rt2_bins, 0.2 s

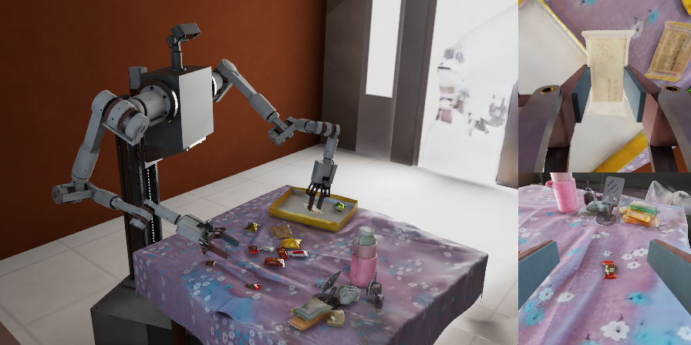R 399 -411 118, 94 -1 -35, 0 -100 3, 78. L 545 68 90, -19 -12 -97, -72 -65 22, 31. Camera 949 -1676 884, -32 88 -34, 94 34 0

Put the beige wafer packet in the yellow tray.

0 128 128 128 128 128 128 1 131 173 127 138 111 119 164
